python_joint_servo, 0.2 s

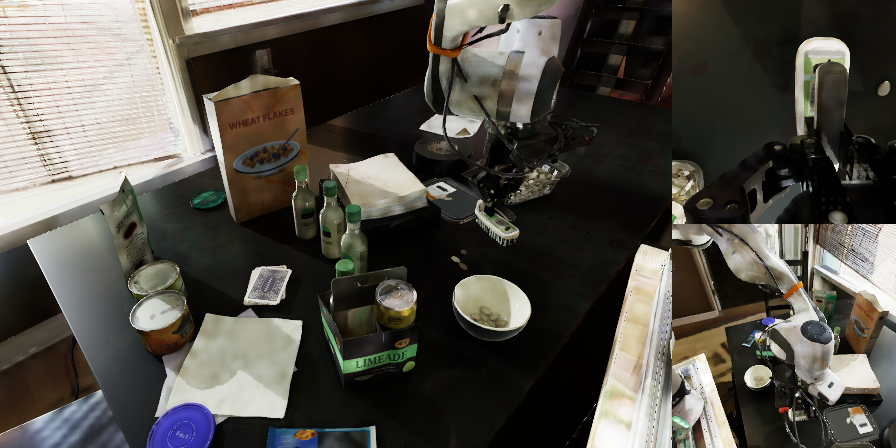R joints 45 47 -62 -143 76 140 -51, 369 -211 80, -1 -2 -100, 47 88 -2, 16. Camera 198 498 541, 51 -63 -59, -79 -61 -4
arm.servo_j([0.792, 0.817, -1.085, -2.495, 1.332, 2.445, -0.890])
arm.gripper.move(0.016)

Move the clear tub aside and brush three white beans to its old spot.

arm.servo_j([0.722, 0.826, -1.032, -2.474, 1.369, 2.442, -0.964])
arm.gripper.move(0.000)
